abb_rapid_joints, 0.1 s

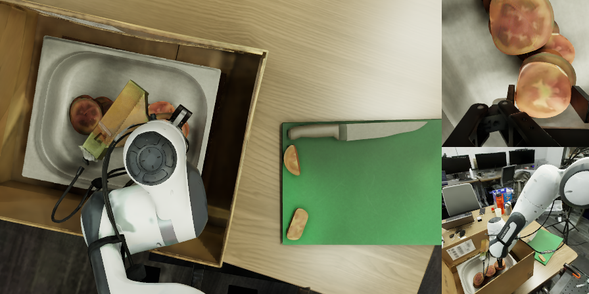R joints 13 30 10 -122 -1 152 139, 521 236 91, -3 9 -100, 89 -46 -7, 61. Camera 670 83 1256, -13 4 -99, 15 -99 -6
MoveAbsJ [12.6,30.4,9.7,-122.1,-1.2,152.0,138.8], vmax, fine, tool0;
g_MoveTo 60.6;

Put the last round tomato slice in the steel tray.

MoveAbsJ [13.3,32.7,9.0,-120.9,-1.9,154.2,139.4], vmax, fine, tool0;
g_MoveTo 61.1;
